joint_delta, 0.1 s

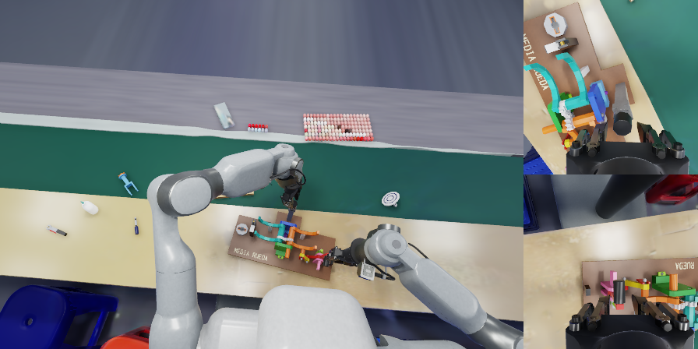R joints 59 3 -88 135 3 30 -77, 279 -205 194, 5 26 -97, 17 95 26, 33. L joints -60 -85 106 -79 115 -13 -57, 476 -65 207, -9 -19 -98, 89 -45 0, 45. Camera 69 37 1256, 44 2 -90, 8 -100 1

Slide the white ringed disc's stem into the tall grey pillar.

R500500500500500500500501 L538510457535594560439501
